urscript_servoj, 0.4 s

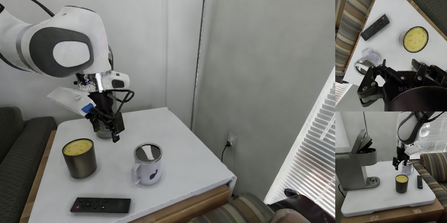R joints 10 40 -4 -102 4 144 3, 664 76 131, 3 -1 -100, 1 100 -1, 89. Camera 408 -302 442, 77 46 -45, 54 -84 5
servoj([0.1822, 0.6960, -0.0694, -1.7756, 0.0771, 2.5151, 0.0566])
rq_move(0)

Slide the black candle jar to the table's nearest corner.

servoj([0.2665, 0.6132, -0.0612, -1.8362, 0.0741, 2.4684, 0.1471])
